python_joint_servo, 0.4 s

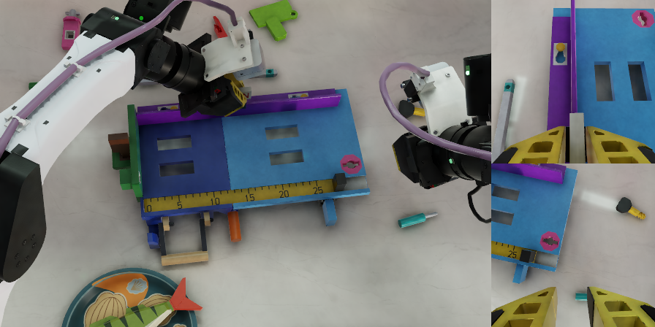R joints 8 77 67 -51 -6 -11, 324 -248 178, 46 17 -87, 34 -94 0, 20. L joints -26 132 114 -43 37 48, 446 -29 102, 6 -70 -71, -99 -10 1, 13. Camera 3 2 859, 40 -5 -91, -3 -100 4
right.servo_j([0.134, 1.337, 1.162, -0.891, -0.111, -0.189])
right.gripper.move(0.020)
left.servo_j([-0.460, 2.311, 1.987, -0.758, 0.645, 0.838])
left.gripper.move(0.013)

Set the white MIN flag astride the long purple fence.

left.servo_j([-0.464, 2.308, 1.968, -0.731, 0.641, 0.827])
left.gripper.move(0.000)
